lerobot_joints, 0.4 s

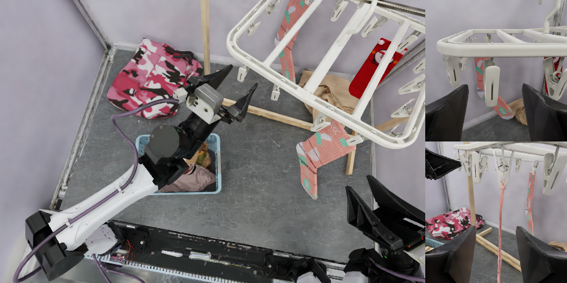R joints -42 50 29 83 -62 59, 239 -295 389, 75 52 41, 57 -82 0, 48. L joints -41 93 78 38 -9 5, 415 -14 440, 79 -47 38, -51 -86 0, 61. Camera 149 0 858, 28 5 -96, 17 -99 0
{"right_j1.pos": -42.4, "right_j2.pos": 50.0, "right_j3.pos": 28.5, "right_j4.pos": 83.2, "right_j5.pos": -62.5, "right_j6.pos": 58.6, "right_grip.pos": 55, "left_j1.pos": -40.7, "left_j2.pos": 93.3, "left_j3.pos": 78.5, "left_j4.pos": 37.9, "left_j5.pos": -9.1, "left_j6.pos": 4.6, "left_grip.pos": 71}

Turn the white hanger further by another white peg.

{"right_j1.pos": -42.4, "right_j2.pos": 50.0, "right_j3.pos": 28.5, "right_j4.pos": 83.3, "right_j5.pos": -62.5, "right_j6.pos": 58.6, "right_grip.pos": 56, "left_j1.pos": -40.1, "left_j2.pos": 99.3, "left_j3.pos": 85.1, "left_j4.pos": 36.4, "left_j5.pos": -9.6, "left_j6.pos": 4.5, "left_grip.pos": 18}
